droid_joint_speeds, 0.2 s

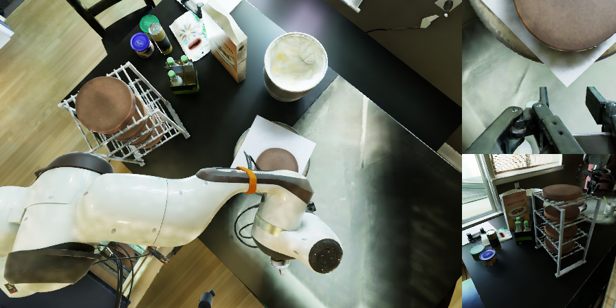R joints -26 46 -37 -85 40 119 53, 441 -560 191, 13 9 -99, 79 -61 5, 46. Camera 430 -375 968, 7 9 -99, 54 -84 -4

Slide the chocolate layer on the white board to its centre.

[-0.11, 0.26, 0.10, 0.17, 0.05, 0.08, -0.01, 0.48]
